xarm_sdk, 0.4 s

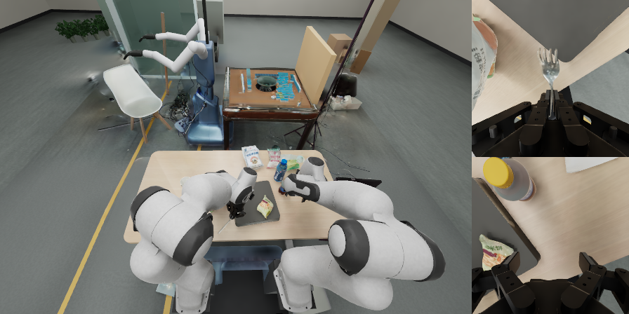R 354 -305 165, -5 2 -100, -43 -90 0, 85. L 263 57 128, -29 25 -92, -66 -76 1, 4. Camera -108 70 1106, 63 -3 -78, -2 -100 3
right.set_servo_cartesian([353.7, -304.9, 164.5, 179.9, 3.2, -25.3])
right.set_gripper_position(848)
left.set_servo_cartesian([262.9, 56.6, 128.4, 179.5, 22.5, -41.1])
left.set_gripper_position(44)

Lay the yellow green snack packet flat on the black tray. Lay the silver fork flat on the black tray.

right.set_servo_cartesian([352.9, -347.1, 176.7, 179.9, 1.9, -25.2])
right.set_gripper_position(850)
left.set_servo_cartesian([293.2, 20.4, 128.8, 179.9, 21.5, -39.2])
left.set_gripper_position(1)
